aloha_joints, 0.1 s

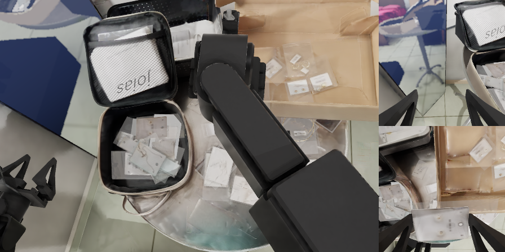R joints -77 23 83 -62 -81 -38 76, 613 -177 220, 16 0 -99, 1 -100 0, 78. L joints -3 -5 2 104 8 -1 -33, 450 229 119, 92 -3 -38, -1 -100 5, 65. Camera 378 -206 750, 28 16 -95, 14 -98 -13
[-0.048, -0.087, 0.033, 1.807, 0.138, -0.016, -0.582, 0.65, -1.340, 0.397, 1.440, -1.076, -1.419, -0.657, 1.319, 0.78]

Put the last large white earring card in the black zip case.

[0.004, -0.109, 0.052, 1.763, 0.204, -0.043, -0.602, 0.66, -1.362, 0.379, 1.483, -1.167, -1.442, -0.729, 1.312, 0.72]
